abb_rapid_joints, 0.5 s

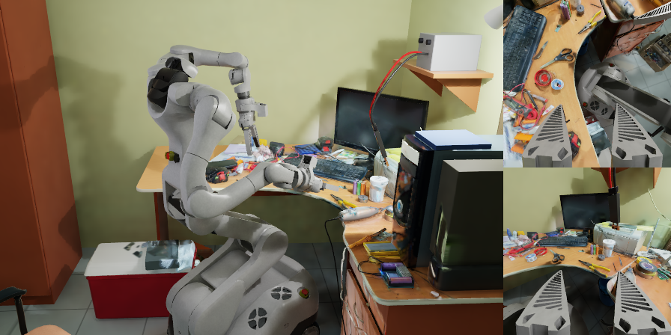R joints -122 -11 20 -144 10 -42 26, 219 -249 148, 87 27 -42, 30 -95 0, 119. L joints -25 56 104 -117 -120 76 20, 176 143 211, 10 -14 -98, -82 -58 0, 119. Base. Camera -1059 -1411 848, 58 74 -34, 79 -62 0
T_ROB_R: MoveAbsJ [-122.4,-10.7,20.0,-144.4,10.1,-41.7,26.0], vmax, fine, tool0;
T_ROB_R: g_MoveTo 119.1;
T_ROB_L: MoveAbsJ [-24.9,56.0,104.3,-117.2,-119.9,75.7,20.1], vmax, fine, tool0;
T_ROB_L: g_MoveTo 118.9;
Set_base [0.0,0.0,0.0];

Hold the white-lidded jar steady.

T_ROB_R: g_MoveTo 118.8;
Set_base [24.2,-2.1,0.0];
